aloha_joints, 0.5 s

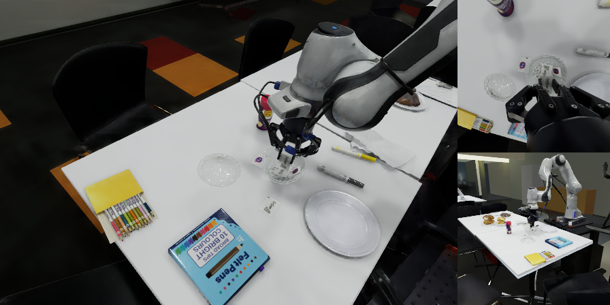R joints -21 30 26 -128 -25 154 -98, 540 69 80, 1 2 -100, -86 -51 -2, 34. Camera 250 526 597, 53 -46 -71, -59 -80 7
[-0.374, 0.520, 0.457, -2.227, -0.435, 2.694, -1.708, 0.38]

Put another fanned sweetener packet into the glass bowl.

[-0.364, 0.537, 0.445, -2.179, -0.439, 2.641, -1.722, 0.00]
